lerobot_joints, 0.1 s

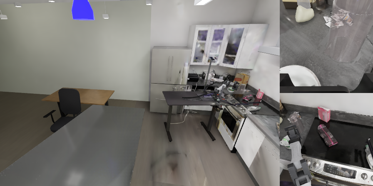R joints 35 158 137 -13 -5 -3, 561 403 62, 63 54 -56, 64 -77 -1, 45. Camera -1132 -2548 1230, -13 90 -42, 99 14 0
{"j1.pos": 34.7, "j2.pos": 157.9, "j3.pos": 136.6, "j4.pos": -13.1, "j5.pos": -4.6, "j6.pos": -2.6, "grip.pos": 61}

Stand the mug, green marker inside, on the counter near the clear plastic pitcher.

{"j1.pos": 35.1, "j2.pos": 157.9, "j3.pos": 136.2, "j4.pos": -13.6, "j5.pos": -4.1, "j6.pos": -2.5, "grip.pos": 1}
